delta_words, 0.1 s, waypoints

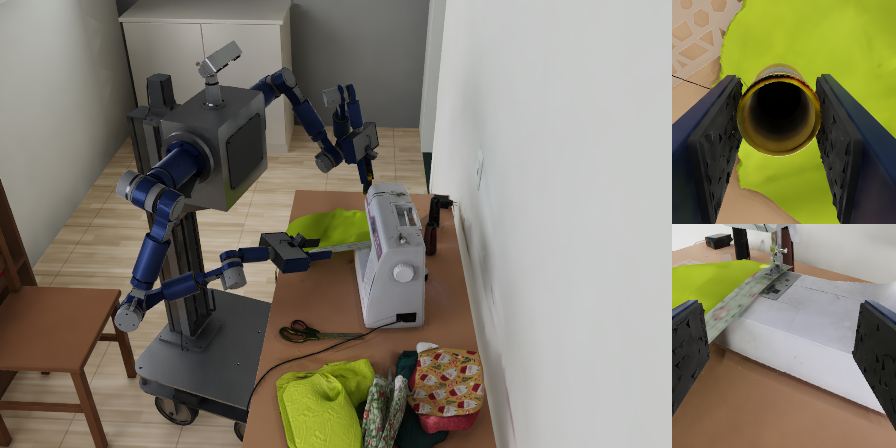R -44 1127 1514, 81 29 51, 53 -1 -85, 62. L 106 1079 1855, 19 98 -11, -53 1 -85, 30. Camera 1309, 0 56 83, 100 0 0

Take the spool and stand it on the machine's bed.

R right 0 tipaway 0 open 1 L left 20 down 1 near 9 ccw 1 close 19
